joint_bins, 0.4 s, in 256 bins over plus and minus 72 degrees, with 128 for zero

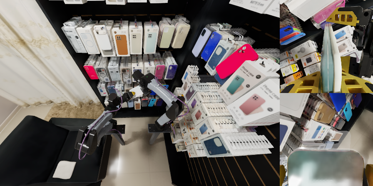R joints 40 80 86 -75 26 96, 271 -74 564, 53 -12 -84, -76 -51 -41, 92. L joints -20 42 14 30 39 -67, 219 19 551, 52 -85 4, -37 -19 91, 14. Camera -256 -7 1181, 61 -3 -80, -4 -100 2

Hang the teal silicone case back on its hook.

127 130 146 108 126 129 255 128 128 128 128 128 128 23
